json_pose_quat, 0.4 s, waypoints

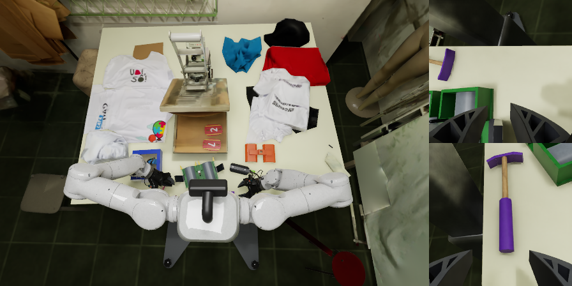R 114 -165 67, -18 69 -70, 97 0 -25, 50. L 145 239 83, -27 -62 -74, -24 79 -57, 31. Camera -15 -31 1343, 32 2 -95, 2 -100 -1
{"right": {"position": [0.114, -0.165, 0.067], "rotation": [0.345, -0.683, -0.618, -0.180], "gripper": 0.050}, "left": {"position": [0.145, 0.239, 0.083], "rotation": [0.171, 0.071, -0.929, 0.320], "gripper": 0.031}}

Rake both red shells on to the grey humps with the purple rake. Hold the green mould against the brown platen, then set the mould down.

{"right": {"position": [0.114, -0.156, 0.060], "gripper": 0.030}, "left": {"position": [0.148, 0.232, 0.075], "gripper": 0.030}}
